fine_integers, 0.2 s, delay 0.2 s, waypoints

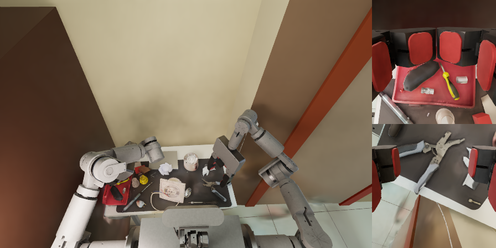R 442 -191 156, -1 12 -99, 87 49 5, 106. L 440 457 183, 2 65 -76, 100 -2 1, 2. Camera -114 32 1259, 66 -3 -75, -3 -100 1
44185,-19117,15649,-15449,-26561,-1554,10600,44004,45738,18297,-18284,-18009,-6811,151

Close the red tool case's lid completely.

44190,-19129,15648,-15441,-26542,-1555,10600,43944,49078,17021,-18110,-17834,-7033,0
